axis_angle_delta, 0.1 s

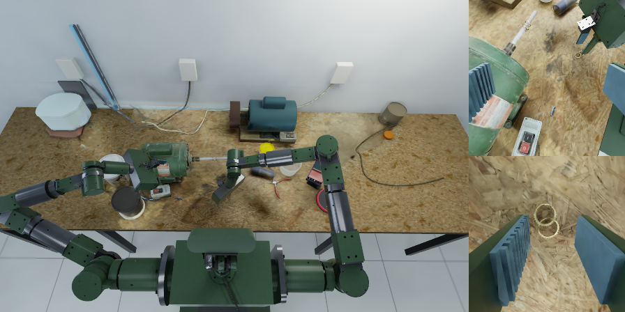R 371 2 43, 9 12 -99, 72 -69 -2, 34. L 381 233 258, 33 -63 -70, -88 -47 0, 86. Camera -105 -18 1169, 52 -2 -85, 1 -100 2

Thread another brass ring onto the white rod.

right position: -0.1 0.7 -1.1; rotation: -0.17 -0.38 0.91 3.0; gripper: 3.2
left position: 0.0 0.0 0.0
